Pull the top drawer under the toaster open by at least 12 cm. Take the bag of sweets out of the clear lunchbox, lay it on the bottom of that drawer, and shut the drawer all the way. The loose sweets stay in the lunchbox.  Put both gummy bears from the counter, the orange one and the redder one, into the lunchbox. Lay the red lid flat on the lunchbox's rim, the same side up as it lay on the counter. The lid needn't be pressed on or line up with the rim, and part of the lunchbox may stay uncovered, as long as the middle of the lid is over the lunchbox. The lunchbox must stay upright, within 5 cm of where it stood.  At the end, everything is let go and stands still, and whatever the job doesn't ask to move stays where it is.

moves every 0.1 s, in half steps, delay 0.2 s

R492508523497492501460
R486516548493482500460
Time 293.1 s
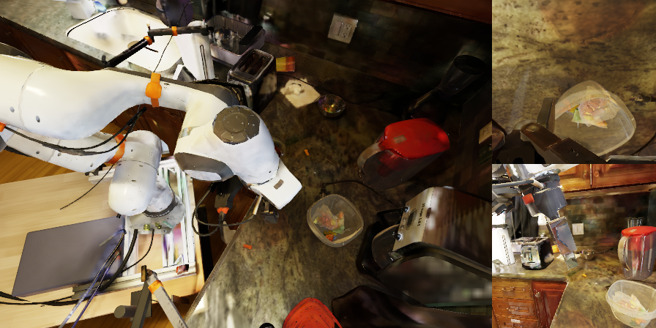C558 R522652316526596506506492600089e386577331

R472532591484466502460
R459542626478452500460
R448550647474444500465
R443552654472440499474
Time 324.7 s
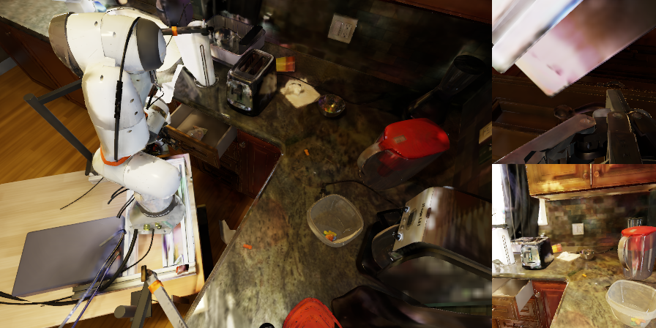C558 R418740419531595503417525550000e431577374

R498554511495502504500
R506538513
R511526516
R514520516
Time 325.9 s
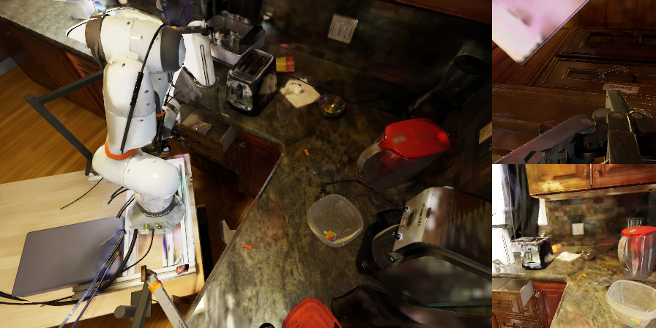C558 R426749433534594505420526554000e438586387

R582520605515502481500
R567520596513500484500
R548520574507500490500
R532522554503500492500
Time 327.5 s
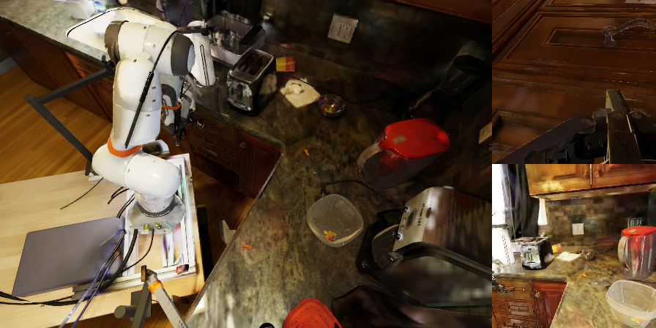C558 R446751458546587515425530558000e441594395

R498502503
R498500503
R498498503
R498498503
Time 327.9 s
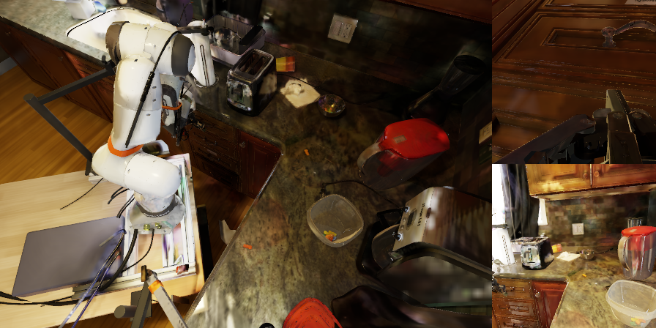C558 R446752458546587514424531558000e441595396

R498498503
R498498503
R498498503
R498498503
R498498503
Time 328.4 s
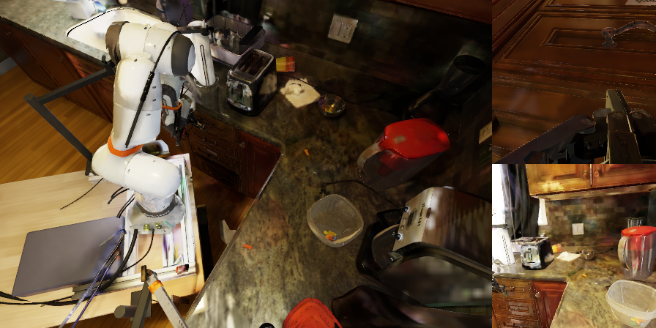C558 R446752458546587514424531558000e441595396

R498498503
R486492484502498501534
R477486466502498501534
R473462454495496504530
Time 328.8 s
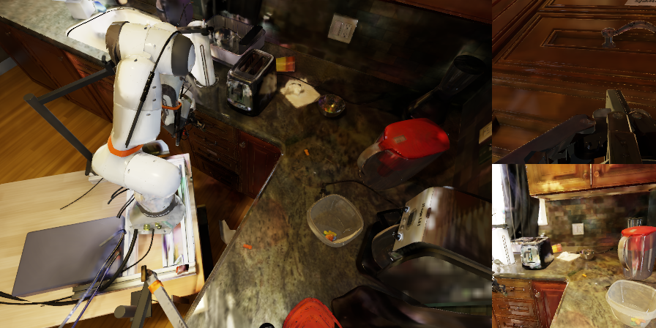C558 R446752458546588514424531558002e441595396

R471438438488496507521
R473390423476496515512
R475350413468496520500
R490330412470506528500
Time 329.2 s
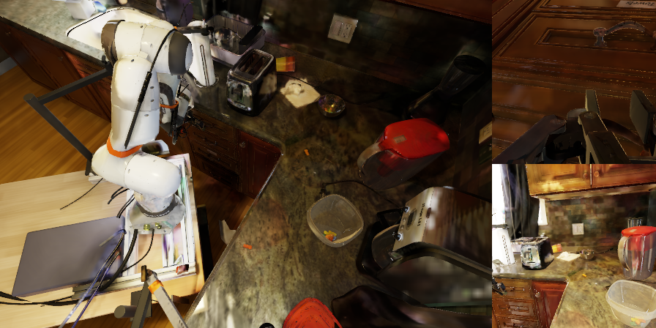C558 R442748458543589513422530556032e439591392

R502360416479508522500
R513368411481516521500
R511412409483514515500
R513400406477522521500
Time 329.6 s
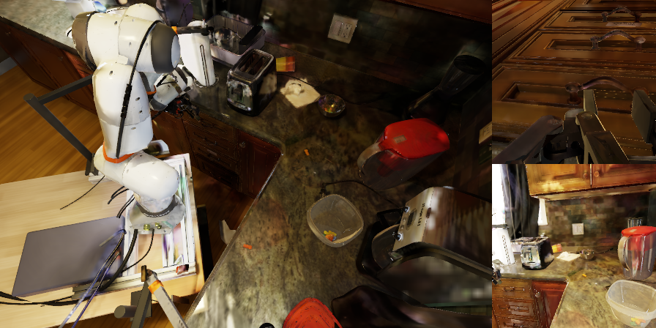C558 R439725456530596502420524555034e436578376

R511430412479518515500
R514404412476522523500
R538402401479536522500
R561394394480550520500
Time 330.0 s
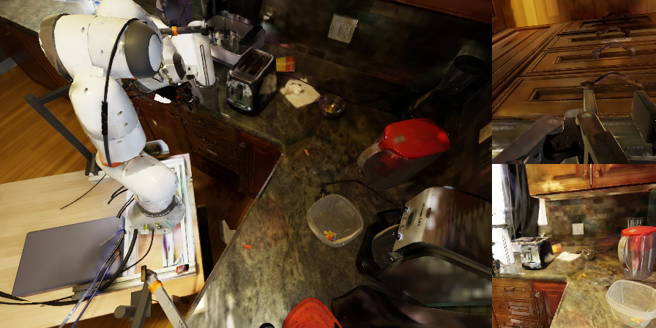C558 R440709452517598495422517561034e431571362

R600414381486564510500
R624440371491574503500
R637466362493578500500
R638482356494584498500
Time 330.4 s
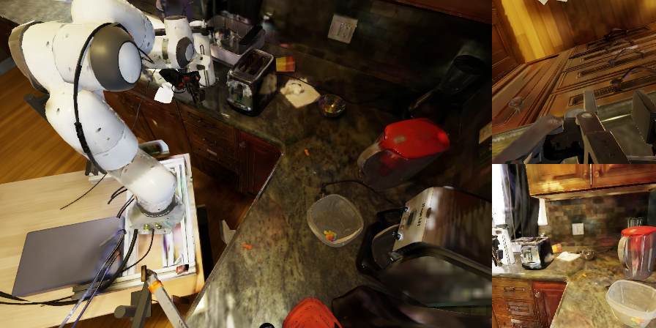C558 R451692445505599489438511577034e425568349

R634490355492586497500
R627490358492588497500
R623492365494590498500
R624494371494590498500
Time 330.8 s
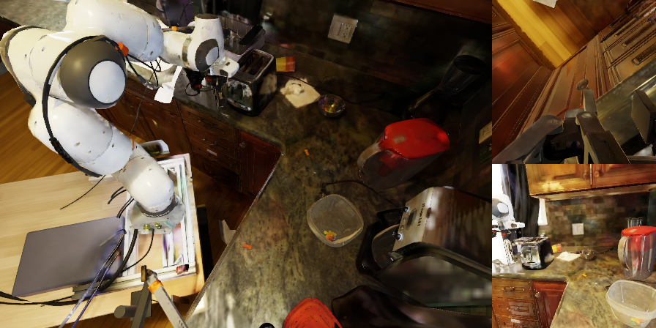C558 R476684431501600491471509595034e423567342

R625498381494590501500
R628502390494590501500
R634508403493590503500
R638518415495590504500
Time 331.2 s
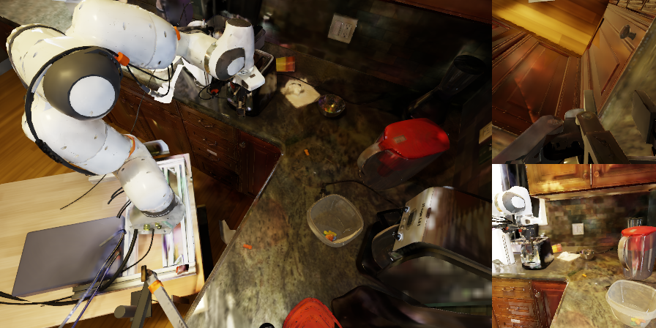C558 R500680417501600495513505599034e424567340

R644528429494590506500
R649538439494588506500
R655544448494588506500
R660550456496588507500
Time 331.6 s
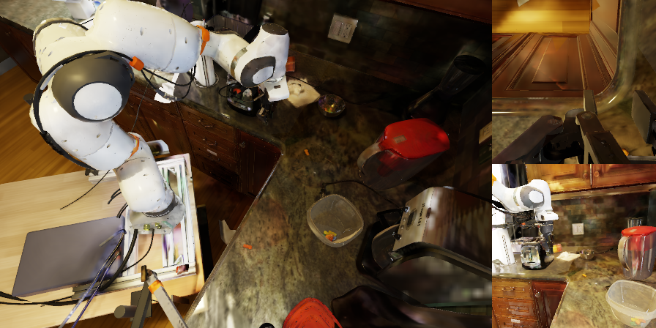C558 R524676406502600499554500584034e432568342

R659552460496584507500
R654554464497582505500
R618564472496570507500
R585572479496556507500
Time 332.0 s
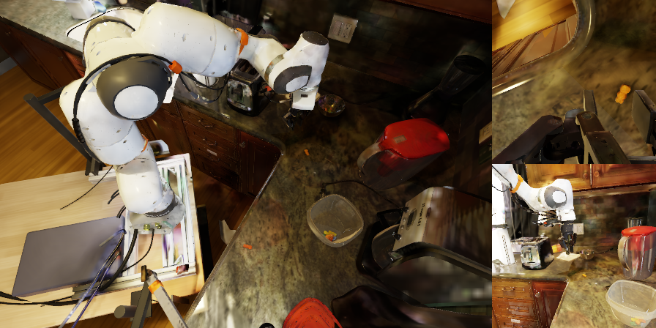C558 R550677401503600502583497556034e447571347

R545586486495538508500
R518596490495524508500
R498580489495516508500
R487560487495512508500
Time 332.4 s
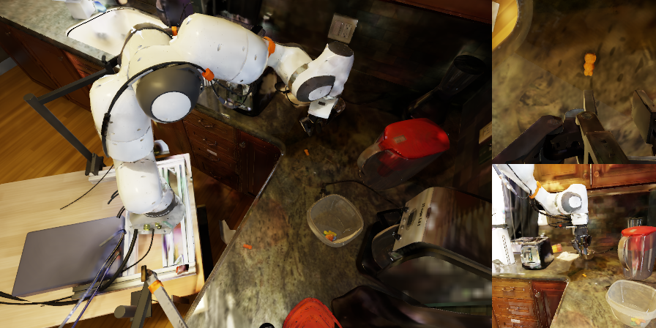C558 R566684399504600502594496535034e460577351

R484540485495510508500
R479528484495510508500
R479526484496510507500
R476528482495510508500
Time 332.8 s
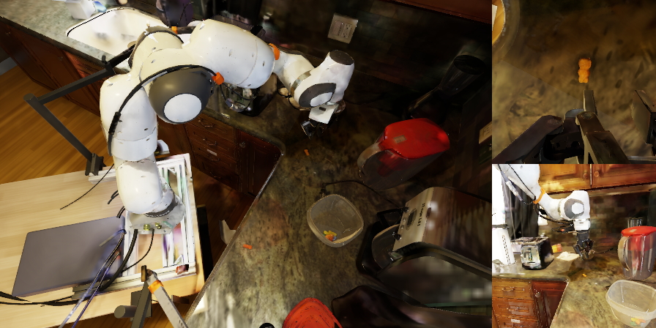C558 R568689399503600502594496533034e464579353

R476528482495508508500
R478522486496504507500
R484512492
R489502495
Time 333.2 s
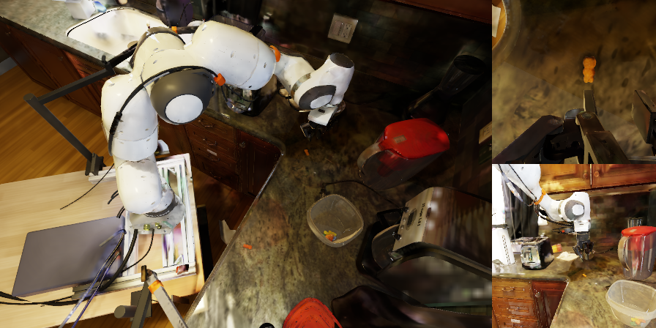C558 R567691398501600501596498529034e464579353

R494496498
R496494500
R498494499
R498494499
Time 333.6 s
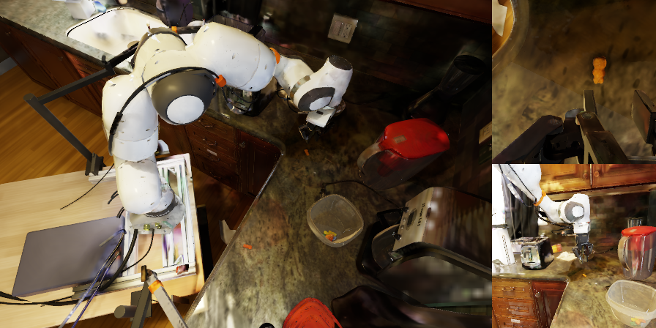C558 R565693397500600500596500529034e465580352

R498494499
R498494499
R498494499
R498496499
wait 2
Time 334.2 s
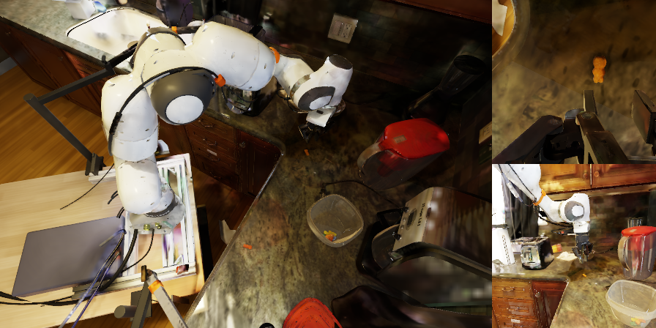C558 R565692397500600500596500529034e464579352

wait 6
R502526501
R502552501500502500500
R505590503
R513618506501506498500
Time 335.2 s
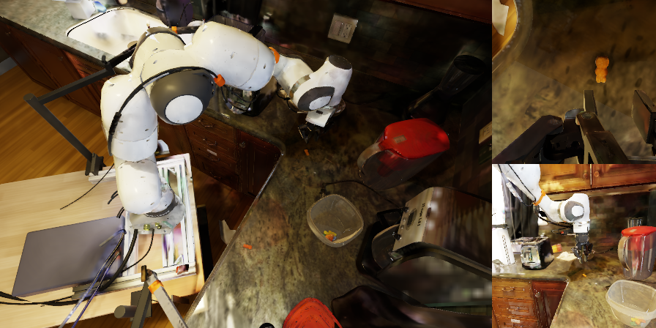C558 R564693397499600500596501529034e465580352

R517616506502506497500
R519600507
R520574506
R521554504
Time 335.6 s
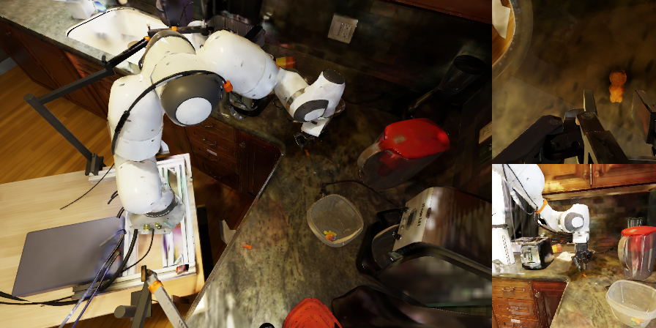C558 R563706397498600500596502528034e468582354

R519532503
R519522503
R519514503
R518512505
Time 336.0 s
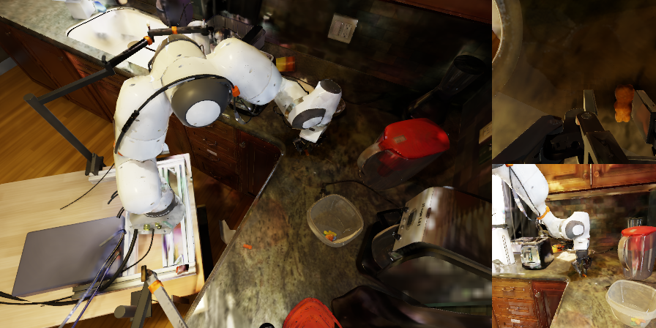C558 R563713397498600500596502528034e472585355

R517512504
R517512504
R515514503
R511512502
R508508503
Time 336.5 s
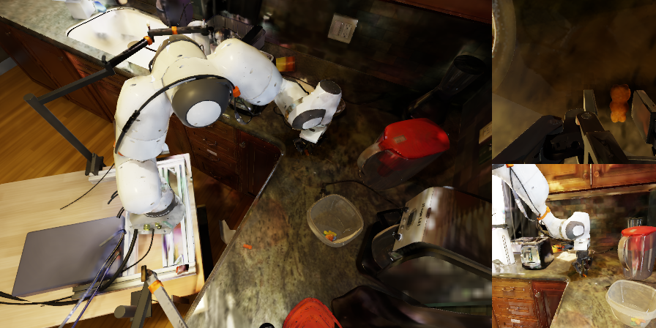C558 R564714397499600501596500527034e472585355

R507502504
R504502505
R502502504
hold
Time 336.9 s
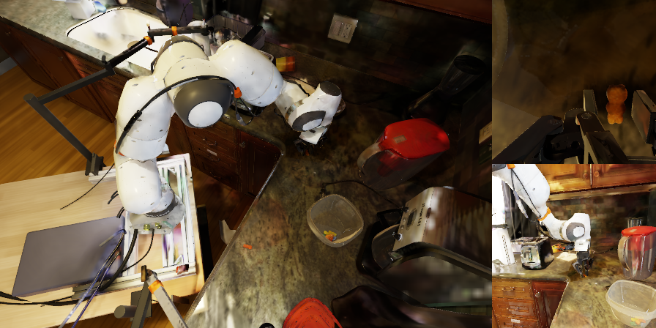C558 R565715397500600501596500526034e473586356

hold
hold
hold
R500502500499500502466
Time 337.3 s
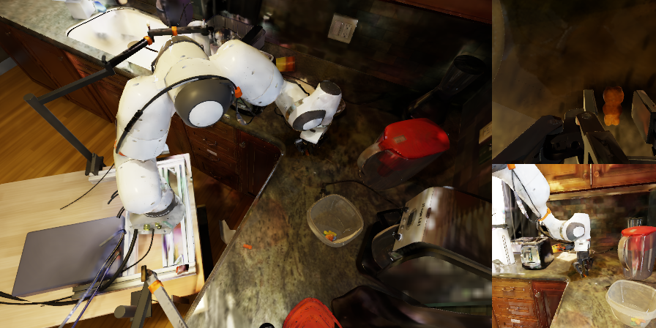C558 R565715397500600500596499527034e473586356

R500502500499500502466
R498502499499500502469
R495498497499500502480
R495498497499500502489
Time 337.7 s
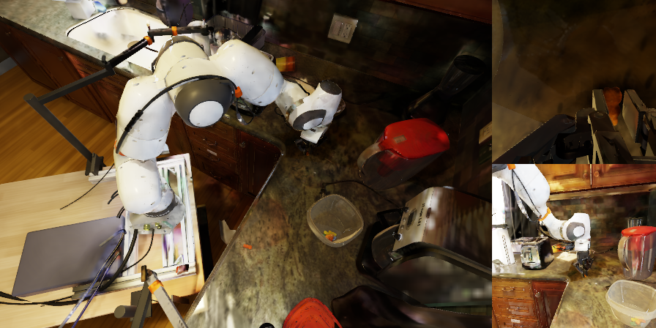C558 R566714398500600500596499527016e473586356

R496498495499500502489
R496498495499500502489
R496498495
R496498495
R496498495
R496498495
R496474495
R495452497
R497406498
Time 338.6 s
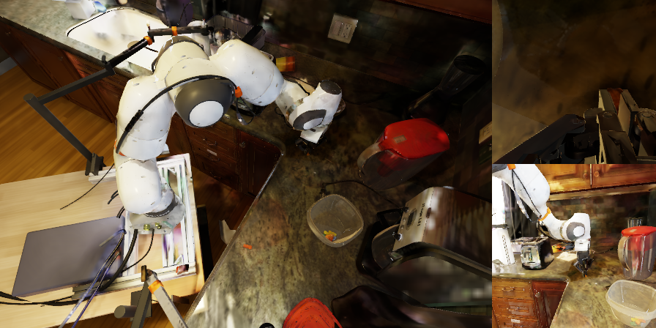C558 R566714398500600500596500527011e473586356

R494364498
R492334497500492500490
R487322494501486498490
R487350475501480498490
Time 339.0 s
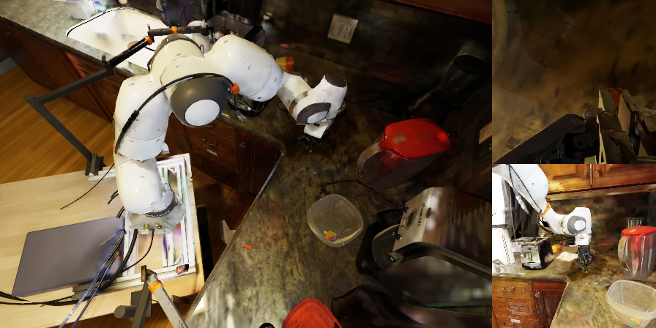C558 R567705397499600499596501526011e470584355

R488386456502478501490
R493432412502476501490
R499464376502474501490
R504484343503472502490
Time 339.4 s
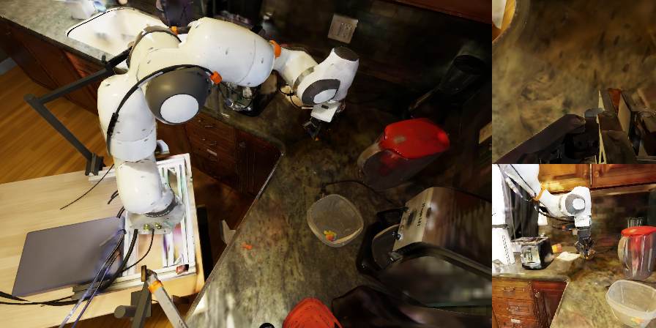C558 R567684394501600499595500533011e463578351

R500490326503470502490
R498488323504470500490
R496486329507470500490
R498484334507468500490
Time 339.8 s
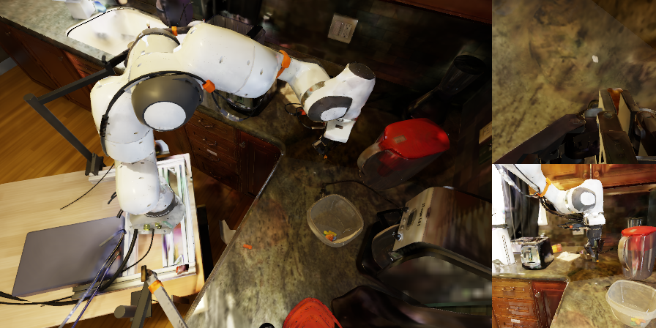C558 R571683370500600497590502543011e461577346

R500484338508468498490
R502486346508470498490
R504486350511470498490
R505494382511472498490
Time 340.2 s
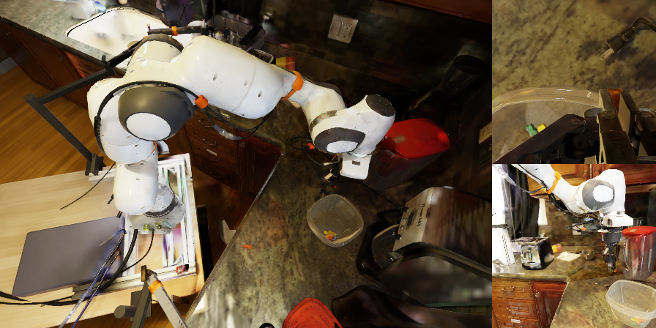C558 R573683340498600496584504555011e461576340

R510504411509476497490
R512536453509478497490
R515566481508478495490
R514592500508480495490
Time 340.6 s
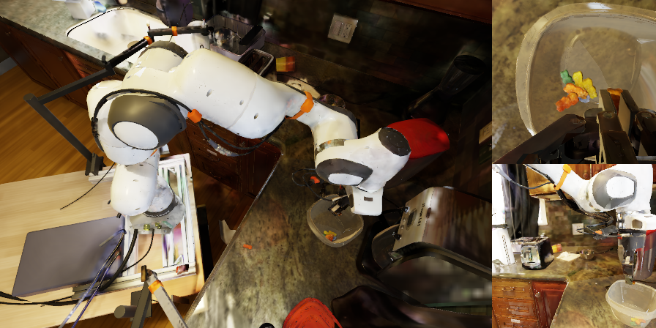C558 R573683319498600497577504563011e462576335

R510608507508484495490
R507602507508490495490
R506590509508492495490
R506568509506494494490
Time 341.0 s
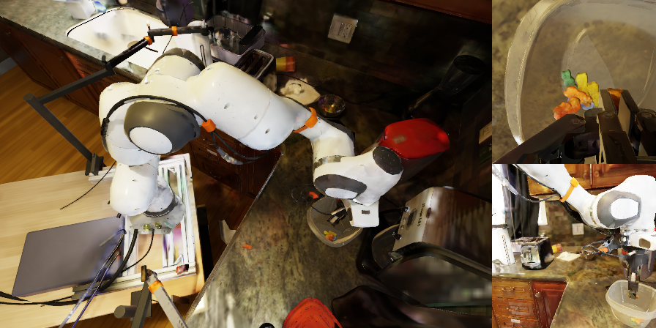C558 R574696317497600497572504569011e468580335

R506552509507496493490
R505528510509496494490
R505510510509496494490
R505496510509496494490
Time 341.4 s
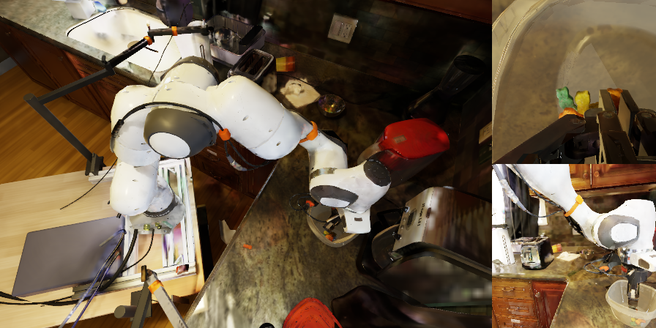C558 R574709317497600496571505570011e473583335

R505492510507496493490
R505490510507496493490
R503490509509496494490
R500492507508498495490
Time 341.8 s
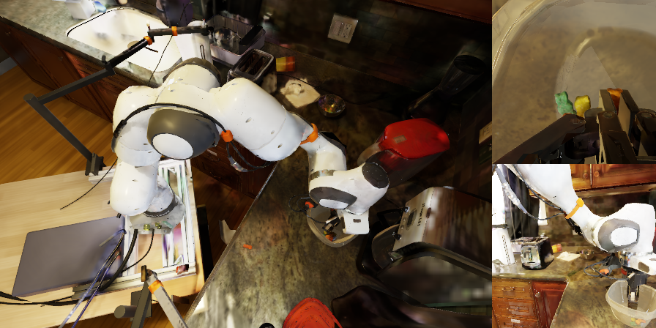C558 R574710317497600497571504570011e474584335

R497492505505498496490
R493492503
R492494505
R492494505
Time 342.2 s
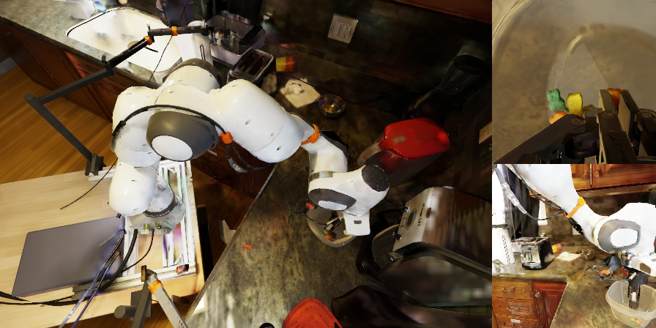C558 R575710317499600500570501571011e474584335

R496498502
hold
hold
hold
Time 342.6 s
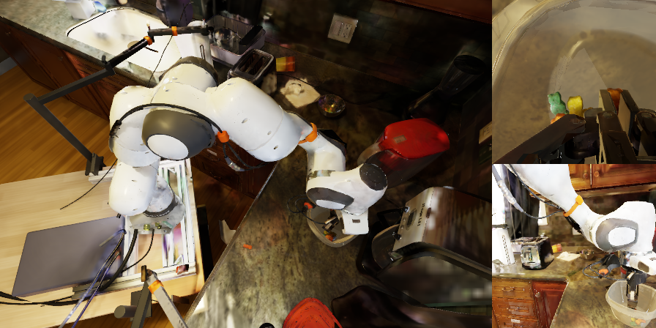C558 R574709318500600500570500572011e473583335

hold
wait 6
R503502499500502500523
R503500499500502500523
R503500499500502500522
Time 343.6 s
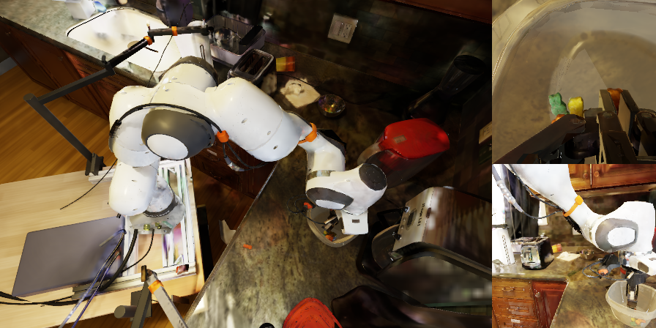C558 R574709318500600500570500571011e472583335

R501500498500500500513
R501474498
R501446498
R501406498
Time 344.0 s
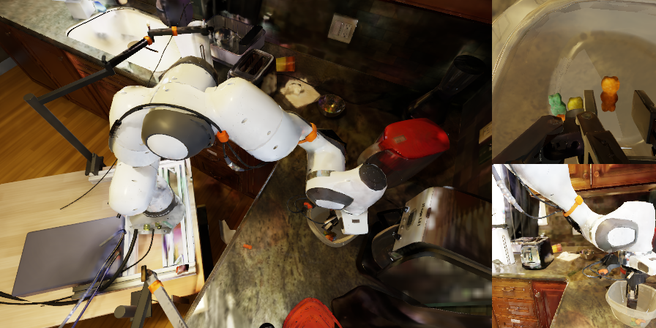C558 R574709318500600500570500571034e472583335

R494372498
R484360499500492504500
R477360499498484506500
R451394492497478505500
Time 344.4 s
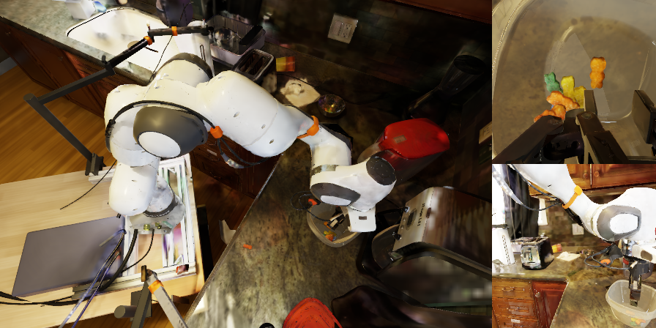C558 R577698318502600501570498571034e469580334

R430426483497476505500
R385462471494474506500
R349484462494470506500
R316494457494466506500
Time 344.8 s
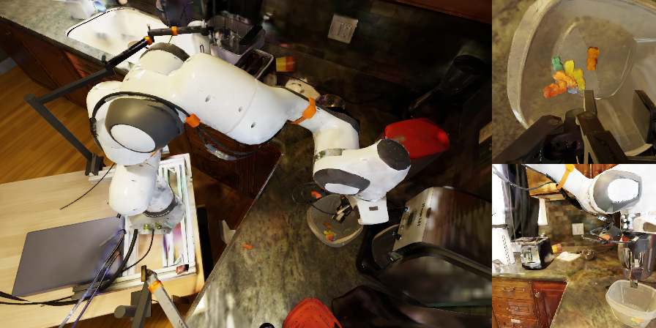C558 R574683318502600502564497577034e459575334

R300492456496464502500
R294490458498464499500
R292490461498462496500
R293490464498462496500
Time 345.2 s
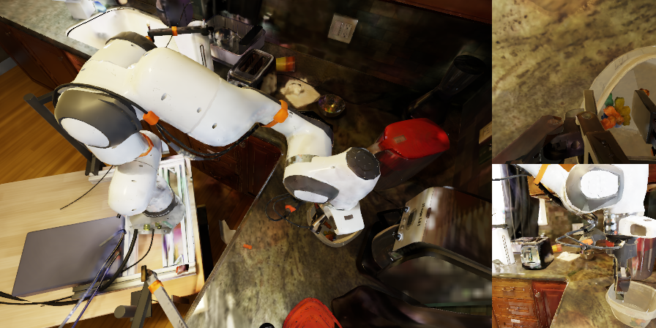C558 R552683311498600501552500586034e444570333

R296492466496462495500
R313498469497462493500
R328502475499464494500
R368518484499472494500
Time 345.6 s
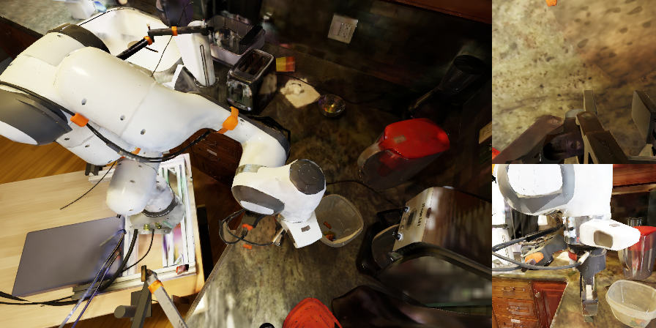C558 R524682304498600501536500593034e420568332

R399530490498480496500
R436548497497486498500
R462560497496490500500
R479548496496492500500
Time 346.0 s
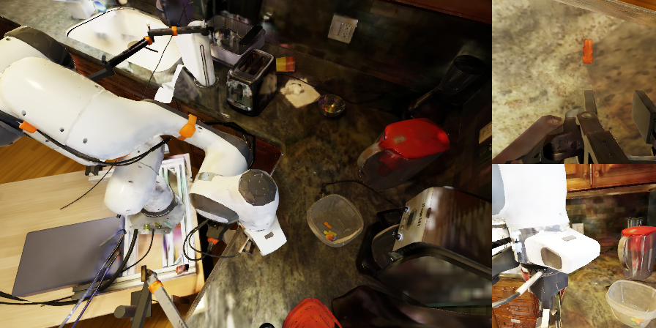C558 R506685301499600502525498597034e402571333

R487530491496494500500
R491514487494496501500
R494506487494496501500
R494506487494496501500
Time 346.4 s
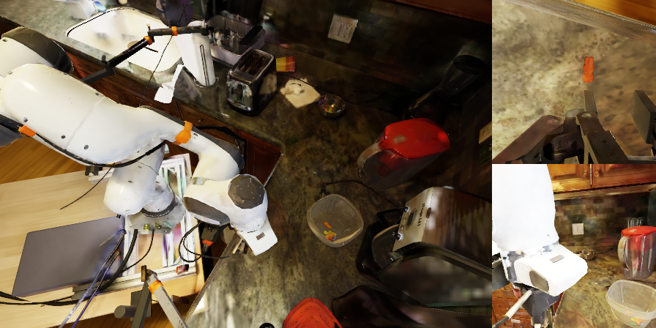C558 R503691302500600502524498597034e401571333

R494506487494496501500
R495506490
R495504492
R498504496
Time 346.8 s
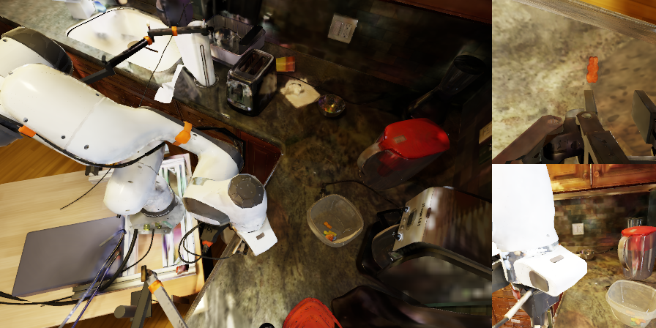C558 R502691301500600501522499597034e401571333

hold
hold
hold
hold
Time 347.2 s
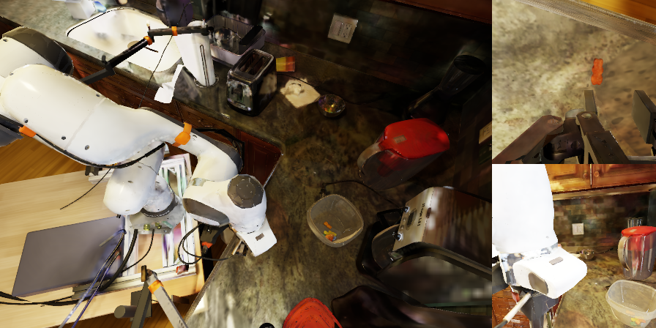C558 R502691300500600500522500598034e401571333

hold
R503524499500502500500
R504552498500506500500
R502588497502508501500
R502614497501508503500
R501604498501508503500
R503588499500506504500
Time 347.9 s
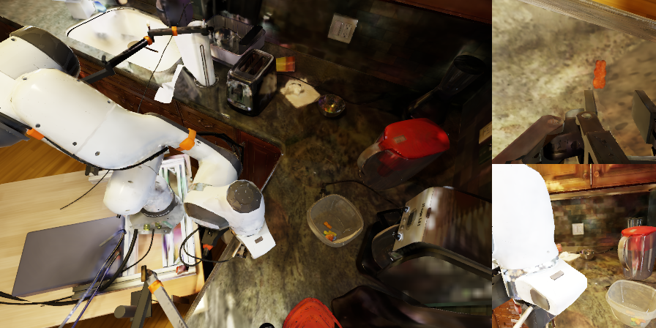C558 R503699300502600500523500597034e406570332

R503562502
R507546504
R509526508
R508514510
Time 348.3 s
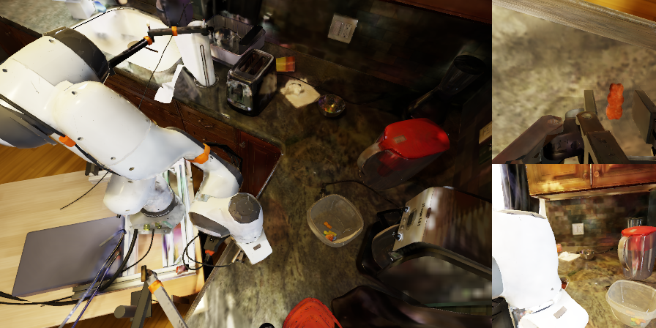C558 R502712299500600499524501597034e420568330

R510504511
R510498511
R510498511
R510498511
